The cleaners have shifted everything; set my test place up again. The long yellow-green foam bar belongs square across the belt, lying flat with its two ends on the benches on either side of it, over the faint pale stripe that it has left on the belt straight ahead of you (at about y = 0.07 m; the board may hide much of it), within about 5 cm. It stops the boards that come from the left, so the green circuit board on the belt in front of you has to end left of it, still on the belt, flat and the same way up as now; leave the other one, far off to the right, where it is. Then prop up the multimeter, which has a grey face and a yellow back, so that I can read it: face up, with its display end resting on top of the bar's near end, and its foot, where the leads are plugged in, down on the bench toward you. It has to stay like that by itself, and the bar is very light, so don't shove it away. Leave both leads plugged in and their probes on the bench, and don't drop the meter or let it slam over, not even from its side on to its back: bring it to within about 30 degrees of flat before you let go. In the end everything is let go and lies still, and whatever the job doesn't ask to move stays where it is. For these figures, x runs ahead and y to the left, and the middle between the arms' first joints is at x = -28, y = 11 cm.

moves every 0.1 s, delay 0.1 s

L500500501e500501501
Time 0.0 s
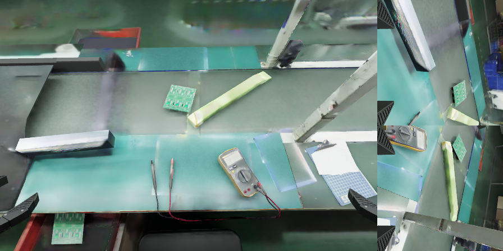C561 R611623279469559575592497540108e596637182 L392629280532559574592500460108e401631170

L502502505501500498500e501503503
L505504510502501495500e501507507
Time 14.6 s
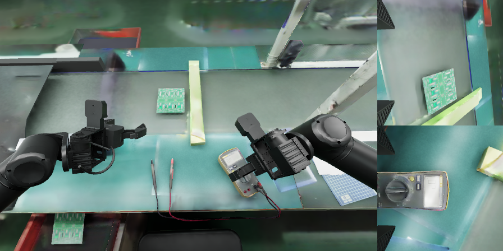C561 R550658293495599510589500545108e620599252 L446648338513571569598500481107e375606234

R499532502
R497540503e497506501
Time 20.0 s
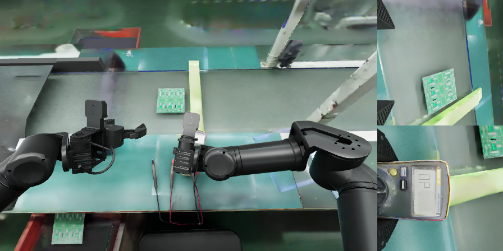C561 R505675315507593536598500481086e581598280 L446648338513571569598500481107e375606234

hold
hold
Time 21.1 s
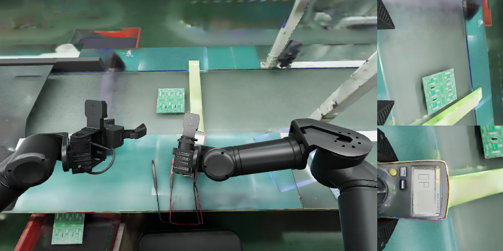C561 R505675315507593536598500482098e581597281 L446648338513571569598500481107e375606234

R500500500500500500510
hold
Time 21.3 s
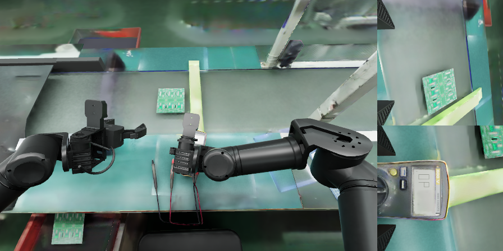C561 R505675315507593536598500482108e581597281 L446648338513571569598500481107e375606234

hold
hold
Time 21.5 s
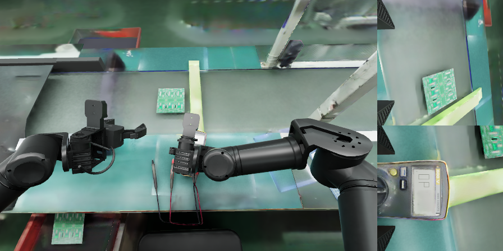C561 R505675315507593536598500482108e581597281 L446648338513571569598500481107e375606234

hold
R500495500
R500490499
R501478497
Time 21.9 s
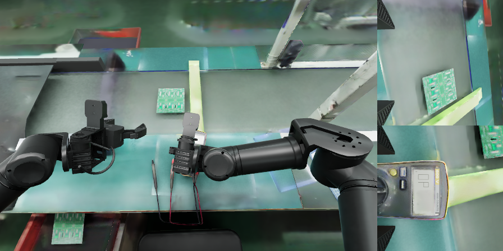C561 R504673315507593536598500482108e581596281 L446648338513571569598500481107e375606234

R503471496e504471505
R511467499500498500500e514463502
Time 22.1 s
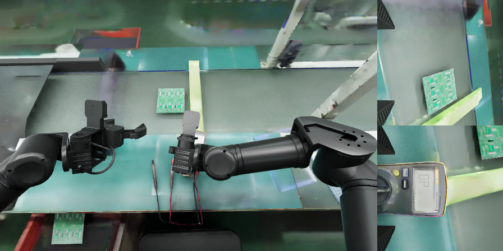C561 R505668314507594535598500481108e582592281 L446648338513571569598500481107e375606234

R522467501500496500500
R534471502498494500500
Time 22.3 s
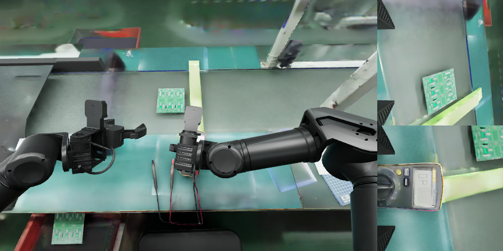C561 R509661314506594535599499484108e587586281 L446648338513571569598500481107e375606234

R540474502497493501500e542469479
R542475503497494501500e541469476
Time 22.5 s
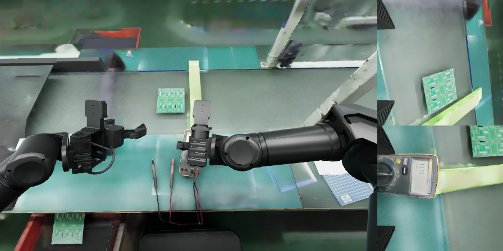C561 R516657314503595532600500490108e595580277 L446648338513571569598500481107e375606234

R543475504497494500500
R531482503498496500500
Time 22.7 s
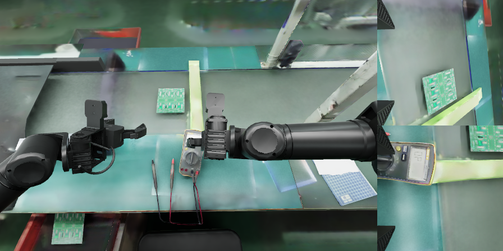C561 R524652314502596530600500496108e602575273 L446648338513571569598500481107e375606234

R522487504499498500500
R510495500
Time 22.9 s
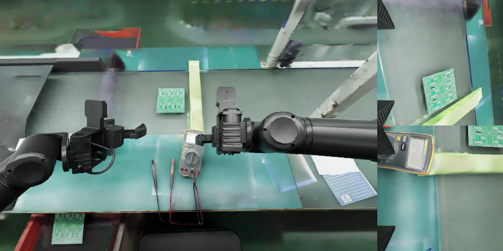C561 R528649315501596529600499498108e606574270 L446648338513571569598500481107e375606234

R504497501
hold
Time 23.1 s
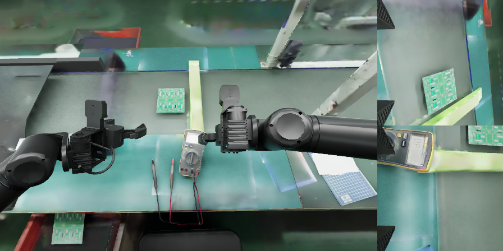C561 R529649316501596529600500497108e607573270 L446648338513571569598500481107e375606234

hold
hold
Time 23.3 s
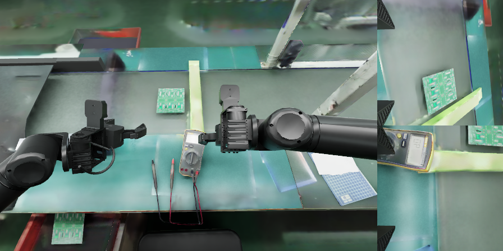C561 R529649316501596529600500497108e607573270 L446648338513571569598500481107e375606234

hold
hold
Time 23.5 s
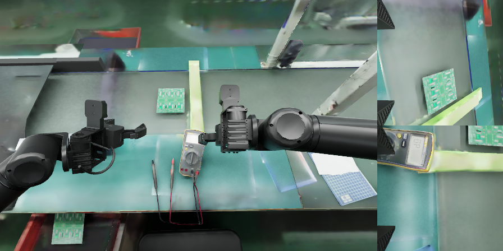C561 R529649316501596529600500497108e607573269 L446648338513571569598500481107e375606234

hold
hold
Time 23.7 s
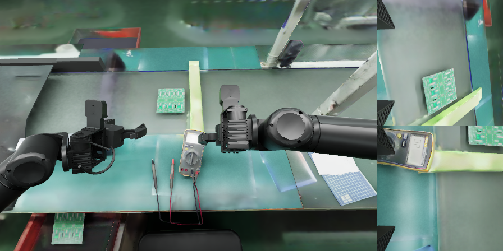C561 R529649316501596529600500497108e607573269 L446648338513571569598500481107e375606234

hold
hold
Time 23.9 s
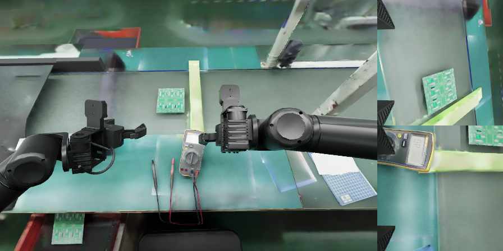C561 R529649315501596529600500497108e607573269 L446648338513571569598500481107e375606234

hold
hold
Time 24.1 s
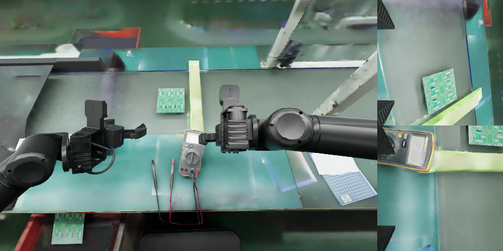C561 R529649315501596529600500497108e607573269 L446648338513571569598500481107e375606234

hold
hold
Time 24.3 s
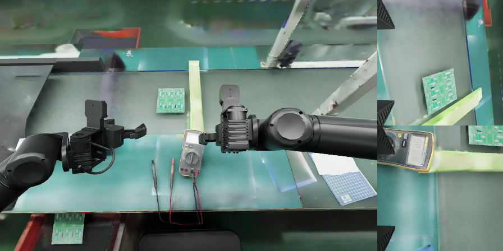C561 R529649315501596529600500497108e607573269 L446648338513571569598500481107e375606234

done
